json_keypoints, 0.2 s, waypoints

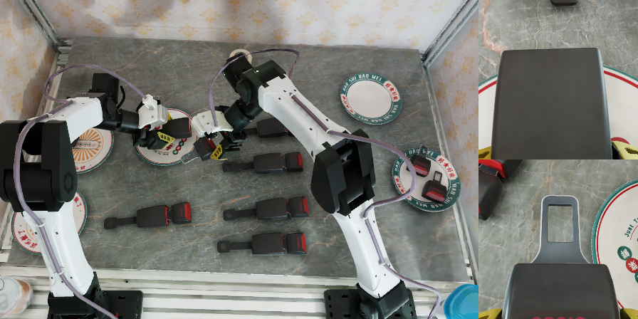R 356 61 106, -33 64 -69, 86 51 6, 53. L 432 171 44, 11 -83 -55, -99 -12 -2, 49. Camera 3 8 839, 40 -2 -92, -1 -100 2
{"right": {"points": [396.2, -16.4, 189.1, 324.7, 42.1, 104.3, 387.4, 79.3, 108.5]}, "left": {"points": [418.8, 270.1, 109.4, 397.6, 166.7, 42.8, 466.0, 174.6, 44.3]}}

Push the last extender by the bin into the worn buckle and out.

{"right": {"points": [396.2, -16.4, 189.1, 342.6, 52.7, 105.5, 369.6, 68.7, 107.3]}, "left": {"points": [417.1, 270.2, 107.6, 416.8, 169.4, 41.1, 442.9, 172.6, 41.5]}}
